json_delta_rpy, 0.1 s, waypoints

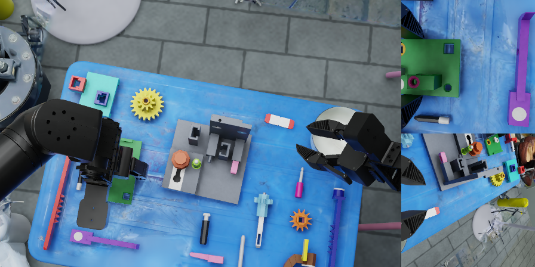R 365 -193 124, 35 62 -70, 86 -51 -2, 35. L 321 167 6, -1 1 -100, 14 99 1, 75. Camera 172 0 1089, 21 0 -98, 1 -100 0

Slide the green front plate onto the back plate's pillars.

{"right": {"position": {"x": -1.5, "y": 100.0, "z": 90.0}, "rotation": {"roll": 16.9, "pitch": 12.2, "yaw": 3.8}, "grip": 0.38}, "left": {"position": {"x": 11.0, "y": -69.8, "z": 90.0}, "rotation": {"roll": -16.6, "pitch": -23.6, "yaw": 10.4}, "grip": 0.35}}
